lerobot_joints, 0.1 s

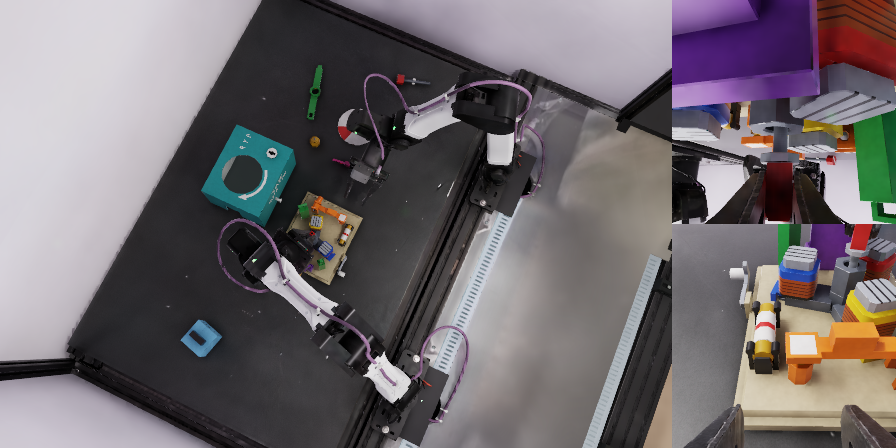R joints 14 107 44 6 -64 -55, 299 -76 61, 2 93 -37, 100 -1 3, 40. L joints -17 122 94 -61 45 -91, 355 69 91, -20 -69 -70, 96 -28 0, 11. Camera 192 275 1369, 9 -20 -98, -90 -43 0
{"right_j1.pos": 14.1, "right_j2.pos": 106.5, "right_j3.pos": 44.2, "right_j4.pos": 6.3, "right_j5.pos": -64.1, "right_j6.pos": -55.3, "right_grip.pos": 46, "left_j1.pos": -16.7, "left_j2.pos": 122.2, "left_j3.pos": 94.4, "left_j4.pos": -61.2, "left_j5.pos": 45.4, "left_j6.pos": -91.3, "left_grip.pos": 12}

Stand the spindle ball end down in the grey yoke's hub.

{"right_j1.pos": 14.1, "right_j2.pos": 106.5, "right_j3.pos": 44.2, "right_j4.pos": 6.3, "right_j5.pos": -64.1, "right_j6.pos": -55.3, "right_grip.pos": 46, "left_j1.pos": -16.7, "left_j2.pos": 122.0, "left_j3.pos": 92.3, "left_j4.pos": -59.3, "left_j5.pos": 44.9, "left_j6.pos": -91.3, "left_grip.pos": 0}
